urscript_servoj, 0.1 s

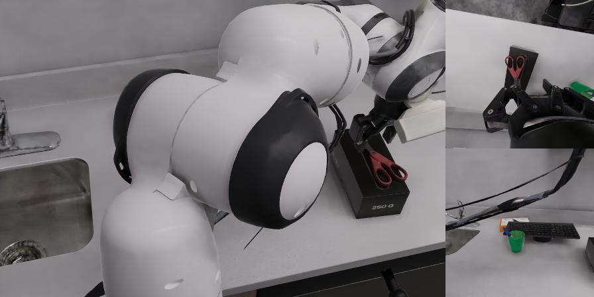R joints -2 13 -55 -111 24 121 -74, 390 -468 171, 16 2 -99, -11 99 0, 59. Camera -194 11 874, 66 -19 -72, -27 -96 1
servoj([-0.0317, 0.2294, -0.9583, -1.9343, 0.4105, 2.1137, -1.2911])
rq_move(72)

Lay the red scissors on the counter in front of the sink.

servoj([-0.1120, 0.3307, -0.9255, -1.8393, 0.4945, 2.0645, -1.3578])
rq_move(71)
